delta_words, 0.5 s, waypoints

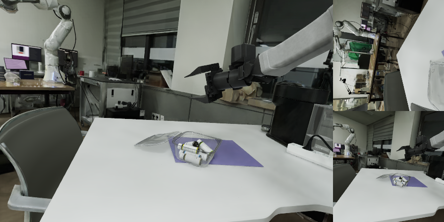R 90 45 676, -63 25 73, 32 95 -5, 74. Camera 300, 2 20 98, 99 -11 0

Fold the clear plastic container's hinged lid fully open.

done
